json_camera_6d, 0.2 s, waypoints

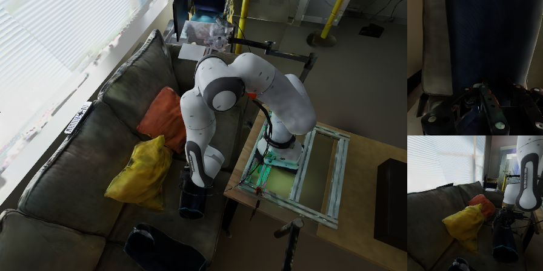R -36 223 1190, 1 56 83, -98 -14 11, 26. Camera 1448, -1 -55 -83
{"arm": {"position": [-0.036, 0.223, 1.190], "rotation": [-0.176, 0.814, -0.554, -0.984, -0.141, 0.105], "gripper": 0.026}}

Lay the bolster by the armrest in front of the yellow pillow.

{"arm": {"position": [-0.045, 0.237, 1.194], "rotation": [-0.192, 0.809, -0.555, -0.981, -0.151, 0.120], "gripper": 0.000}}
